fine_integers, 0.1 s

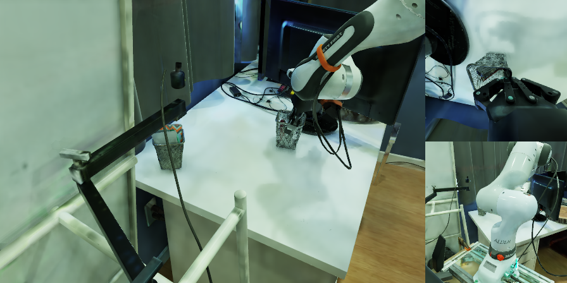R 632 240 87, 17 23 -96, -96 26 -11, 4. Camera -289 440 671, 82 5 -57, 6 -100 -1
63217,24034,8742,-17561,22544,1086,418

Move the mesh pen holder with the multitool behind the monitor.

64258,24199,8333,-17440,22384,873,1
